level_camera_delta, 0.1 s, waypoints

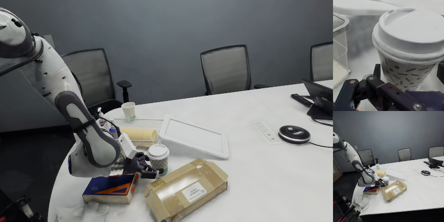R -92 581 657, 80 44 41, 46 0 -89, 87. Camera 637, -5 45 89, 99 10 0

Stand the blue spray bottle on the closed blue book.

R474481489500501498501
